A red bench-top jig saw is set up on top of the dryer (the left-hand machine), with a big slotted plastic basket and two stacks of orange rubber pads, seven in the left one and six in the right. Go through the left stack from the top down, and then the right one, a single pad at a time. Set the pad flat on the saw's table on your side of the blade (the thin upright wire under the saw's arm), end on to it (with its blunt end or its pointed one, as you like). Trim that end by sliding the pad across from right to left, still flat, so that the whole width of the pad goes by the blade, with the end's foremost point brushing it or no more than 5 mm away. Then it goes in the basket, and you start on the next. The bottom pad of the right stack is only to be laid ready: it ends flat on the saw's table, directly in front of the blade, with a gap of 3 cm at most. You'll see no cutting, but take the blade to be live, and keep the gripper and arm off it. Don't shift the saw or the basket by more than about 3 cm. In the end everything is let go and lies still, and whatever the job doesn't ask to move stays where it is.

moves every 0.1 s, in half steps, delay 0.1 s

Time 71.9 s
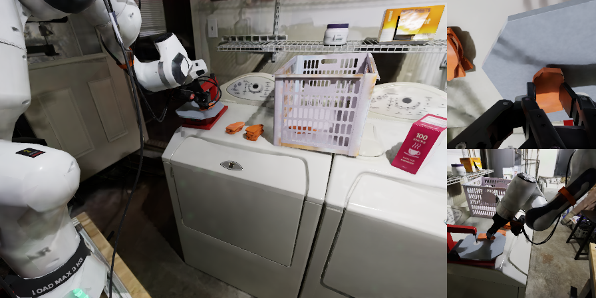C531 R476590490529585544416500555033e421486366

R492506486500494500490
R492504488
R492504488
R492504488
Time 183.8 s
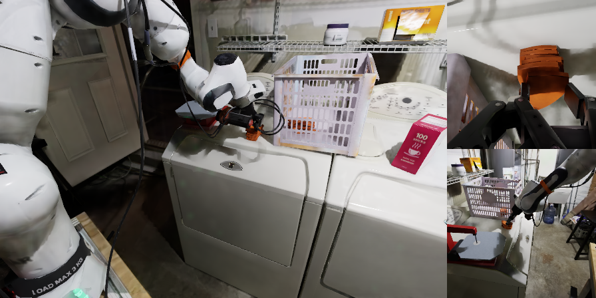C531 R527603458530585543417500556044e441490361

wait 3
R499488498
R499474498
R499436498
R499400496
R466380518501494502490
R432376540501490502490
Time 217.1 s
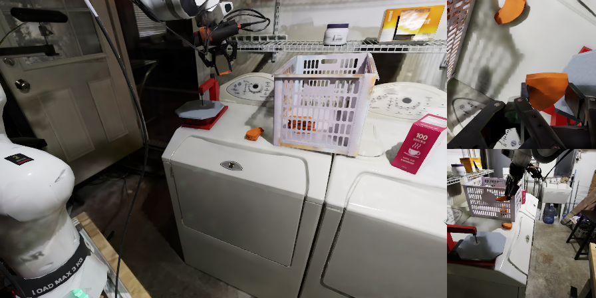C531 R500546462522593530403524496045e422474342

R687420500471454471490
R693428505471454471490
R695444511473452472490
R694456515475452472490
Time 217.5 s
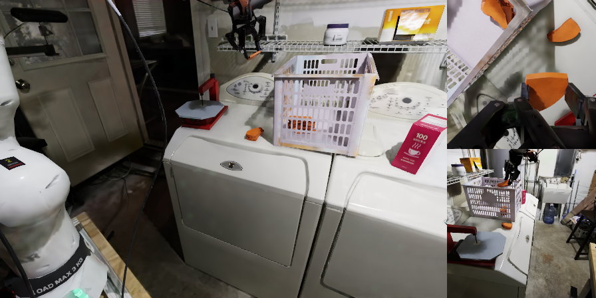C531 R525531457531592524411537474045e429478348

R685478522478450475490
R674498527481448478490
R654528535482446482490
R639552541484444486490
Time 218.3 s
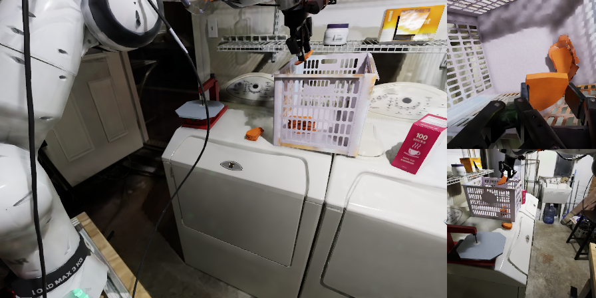C531 R571536455540589522446543427045e454501364

R542658544487440499490
R530660539488442501490
R518654528487446506490
R510644520488448508490
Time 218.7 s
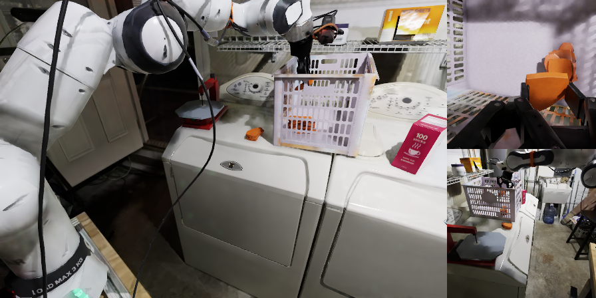C531 R576557458535591522466535413045e461510366

R505620509490456509490e542570501
R501600502493462510490
R501570498495472510490
R503548495496478509490
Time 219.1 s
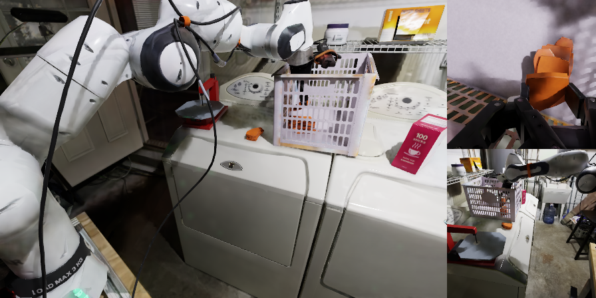C531 R576577458527594521484526405045e465518367

R500528500498484507490
R499518504500488506490
R500512506501492504490
R500510506501494504490
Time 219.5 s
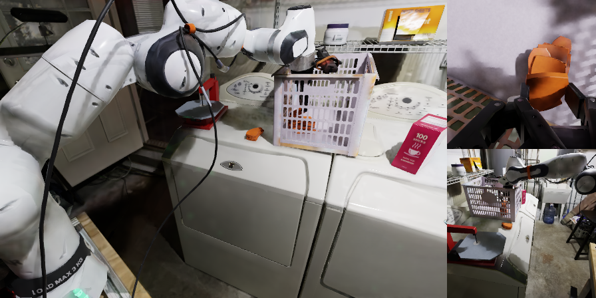C531 R576582456524595520490523403045e467520367

R501512504501494504490
R501512504501494504490
R504510505503496503490
R505504505
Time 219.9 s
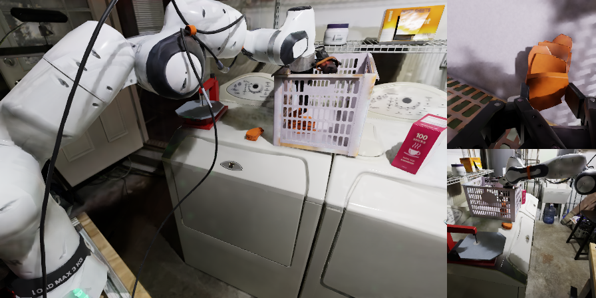C531 R576583456523595520492523403045e467521367

R504500505
R501496504
R499496502
R497498503
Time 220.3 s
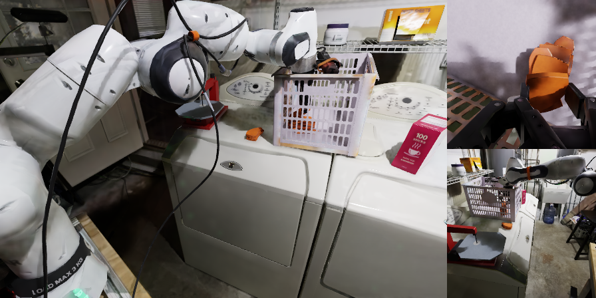C531 R577583457522595521493523403045e468523367

R497500503
R496500501
hold
hold
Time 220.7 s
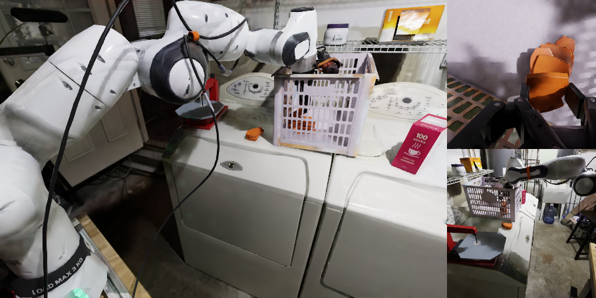C531 R577583457522595522493524403045e468523367

hold
hold
hold
R499500498498500501514
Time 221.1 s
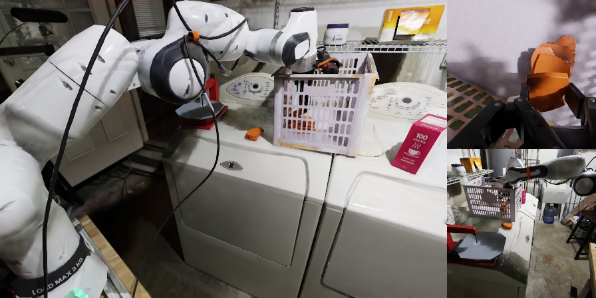C531 R576583457522595522492524403045e468523367

R499500498498500501514
R499500498498500501514
R502498499500500500509
hold
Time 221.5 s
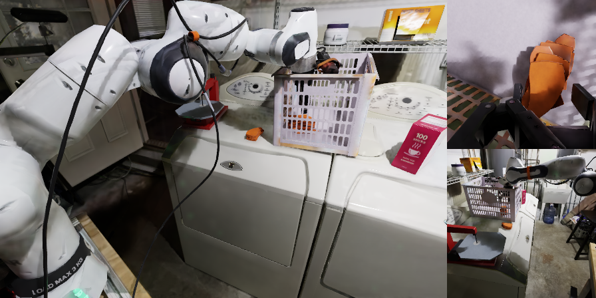C531 R576583457521595522492524403059e468523367

hold
hold
hold
hold
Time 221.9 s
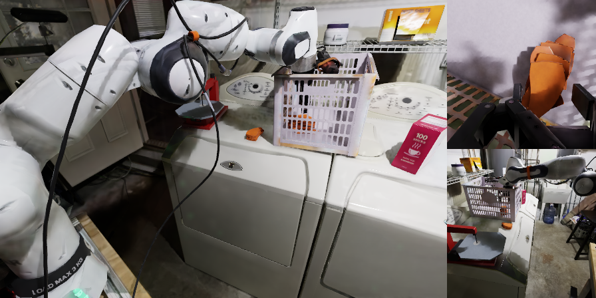C531 R576583457521595522492524403059e468523367

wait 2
R502480508504506499500
R502458514510514497500
R500424523516526498500
R498398528520536498500
R491370527525546499500
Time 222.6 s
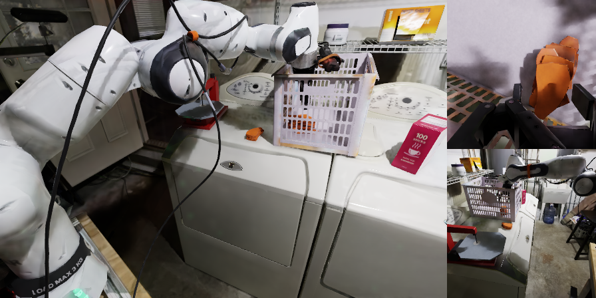C531 R577578459523594525487528405059e468522367

R482354524525552501500
R470346513524558505500
R459344503524562510500
R443352491519566515500
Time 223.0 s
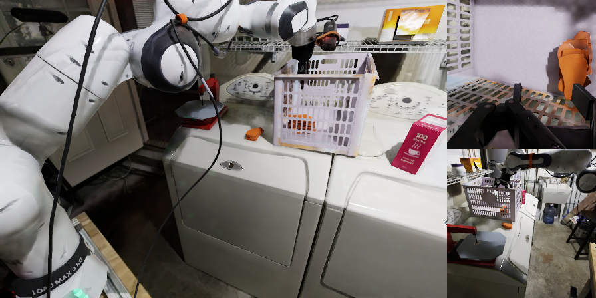C531 R576557463529590531466540415059e465517367

R431362484516568520500
R412384484515572525500
R400402485516574527500
R382438486518576526500
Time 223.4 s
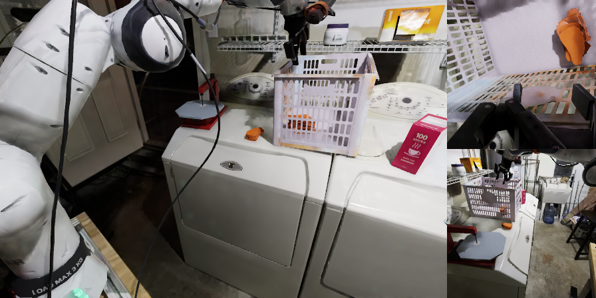C531 R567536464531590530438543434059e459508366

R368468482518578528500
R356508477519580530500
R352532470521580529500
R354568463524578526500
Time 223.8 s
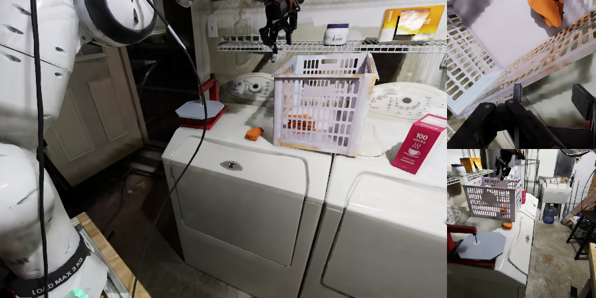C531 R550529466529591529414538466059e448496364

R356594456526576524500
R367626449526572524500
R375650442527568523500
R398674435529562521500
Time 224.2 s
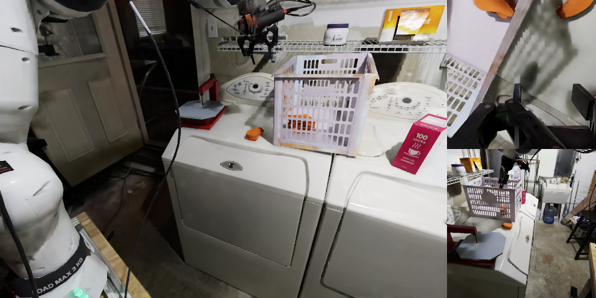C531 R533541467527591531404527504059e437485357

R416690432531558520500
R441690434533550520500
R461684436533544520500
R480662445529536515500
